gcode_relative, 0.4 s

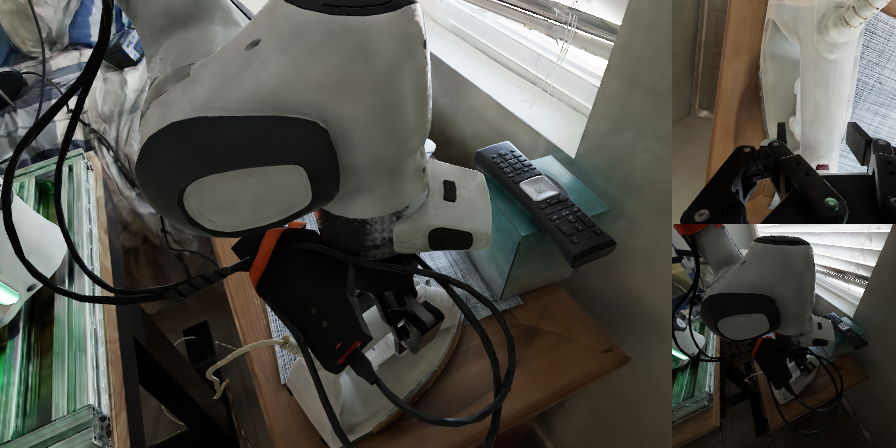R 365 -263 100, 0 1 -100, -20 98 1, 58. Camera 268 -477 524, 20 65 -74, 90 -42 -13

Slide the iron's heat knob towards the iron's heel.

G91 G1 X6.0 Y-1.1 Z0.1 A-7.1 B-1.6 C0.1 S87.4
